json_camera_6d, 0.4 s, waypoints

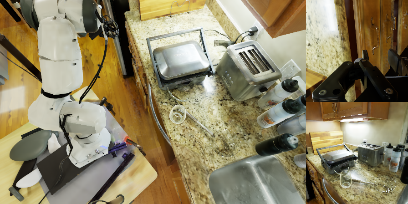R -251 -445 1128, 58 21 79, -79 41 46, 34. Camera 871, 0 -43 -90
{"arm": {"position": [-0.251, -0.445, 1.128], "rotation": [0.227, 0.888, -0.401, -0.786, 0.410, 0.463], "gripper": 0.034}}

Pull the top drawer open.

{"arm": {"position": [-0.218, -0.412, 1.260], "rotation": [0.295, 0.861, -0.414, -0.640, 0.500, 0.583], "gripper": 0.034}}
